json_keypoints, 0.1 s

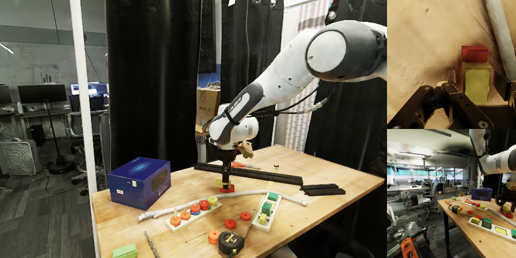R 618 -180 32, 0 0 -100, -56 83 0, 50. Camera 134 472 482, 70 -67 -25, -70 -72 -2
{"arm": {"points": [618.1, -179.2, 151.7, 637.7, -208.6, 31.8, 598.5, -151.0, 31.5]}}

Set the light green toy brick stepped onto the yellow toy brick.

{"arm": {"points": [617.0, -178.7, 156.0, 636.7, -207.8, 36.2, 597.9, -150.8, 35.8]}}
